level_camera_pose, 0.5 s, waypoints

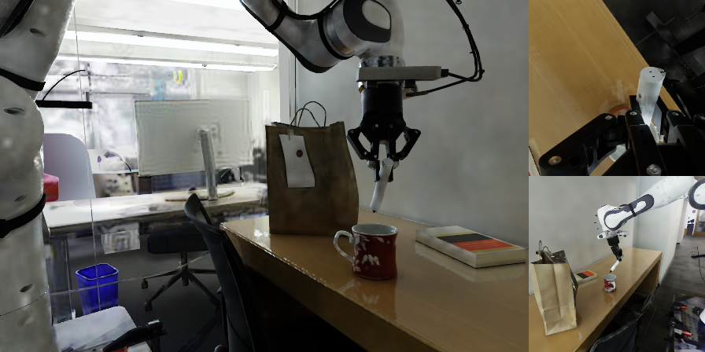R 219 80 644, -7 95 -30, -99 -3 14, 19. Camera 297, 0 12 99, 100 3 0
R555520411493595470401497514019

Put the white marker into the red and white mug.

R554519413494591460401500515000
